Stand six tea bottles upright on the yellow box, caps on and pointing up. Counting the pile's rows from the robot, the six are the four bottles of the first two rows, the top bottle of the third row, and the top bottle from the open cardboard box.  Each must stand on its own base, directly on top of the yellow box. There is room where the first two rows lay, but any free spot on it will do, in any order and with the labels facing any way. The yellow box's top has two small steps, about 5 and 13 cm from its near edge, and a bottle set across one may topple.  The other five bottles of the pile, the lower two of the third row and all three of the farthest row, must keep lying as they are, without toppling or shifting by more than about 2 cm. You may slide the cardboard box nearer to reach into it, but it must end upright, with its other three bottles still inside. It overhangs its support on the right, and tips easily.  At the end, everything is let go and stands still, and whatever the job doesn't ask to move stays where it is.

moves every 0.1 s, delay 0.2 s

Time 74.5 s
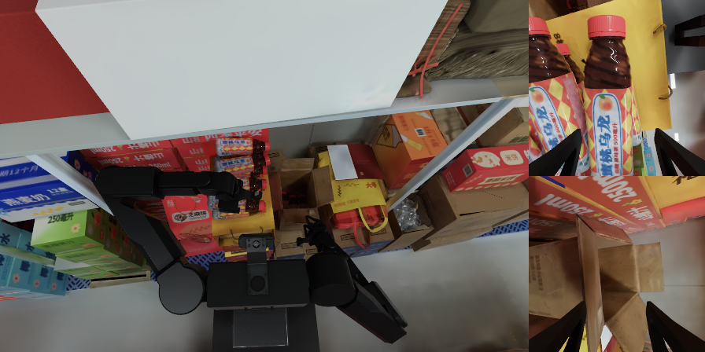C563 R542817358456538581506411545054e608778259 L471742349507599510490511401066e389686342

R501499502 L496498504
L497498503
L498498503
R501499502 L499499502
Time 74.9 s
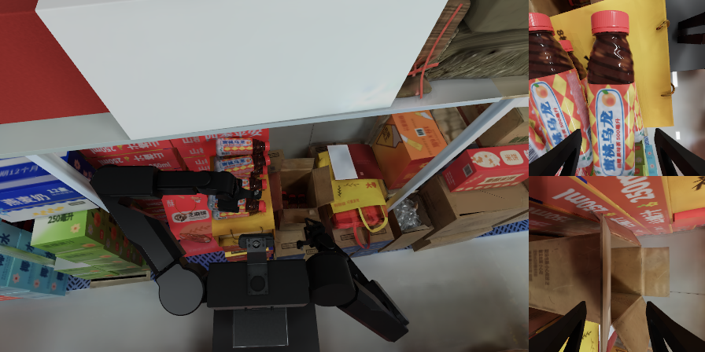C563 R542820357455540580500411545054e609777260 L471741350506599512491512401066e390683341

L499498502
L499499501
hold
hold
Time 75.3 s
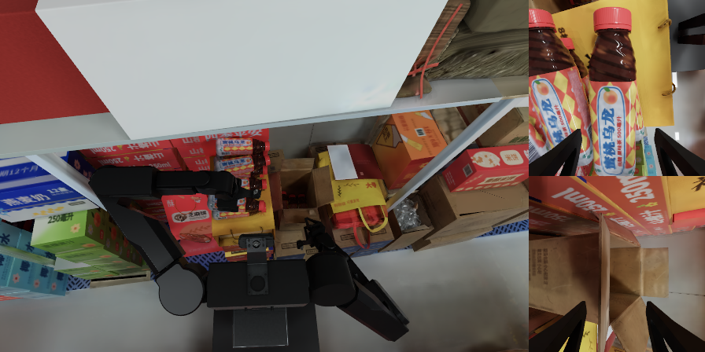C563 R542820357455540580499411545054e609777261 L470741351506599512492512401066e389683340

hold
R494511509500500500496 L501512503
R488522519 L503524506500501501500
R486525526500501501483 L503530503e513498509
R482522524499501503485 L503532501498501502500e515495508
R484517520499501502493 L501525501500501504500
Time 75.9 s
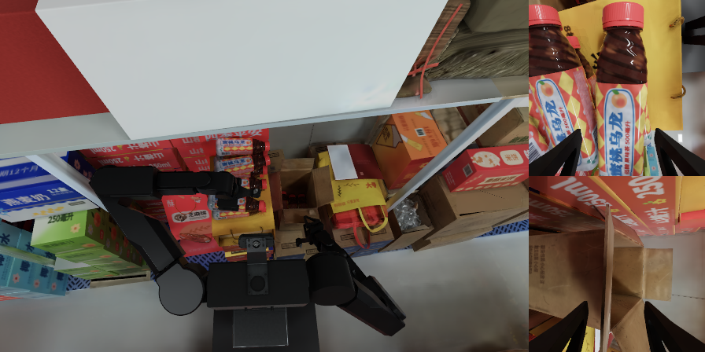C563 R541824362456541580496410544047e607780265 L471745353507599514493514401066e389683341

R487514519 L504520499
R490509511 L504514498e510498506
R494506503 L503509496e508496504
R496503499499500502465 L502504496499502502460
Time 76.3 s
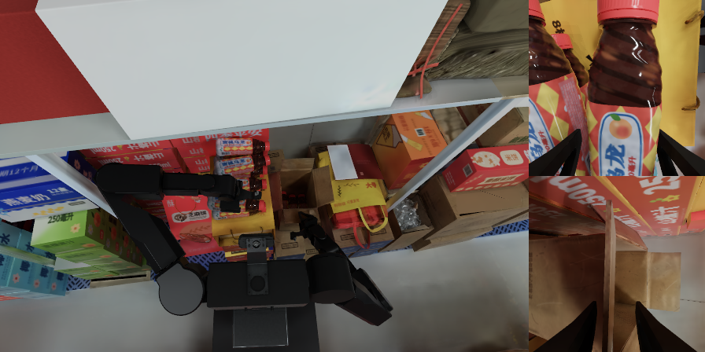C563 R536829370456540580497410543035e601787271 L471753354506599514494514401066e392683343

R496503499499500502465 L504500498500502500460
R496502499499500501478 L504500498500502500460
R496502500 L503500498500502500460
R496502500 L503500498500502500460
